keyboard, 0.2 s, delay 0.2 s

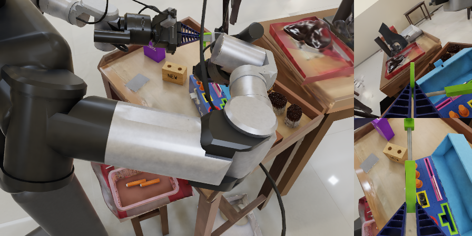R 88 668 677, -19 75 63, 98 18 9, 16. L 68 592 781, 98 18 10, 0 48 -88, 6. Camera 853, 0 79 62, 100 0 0

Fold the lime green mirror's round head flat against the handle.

R> x16 L> a2 f11 s7 i18 e3 j2 x6
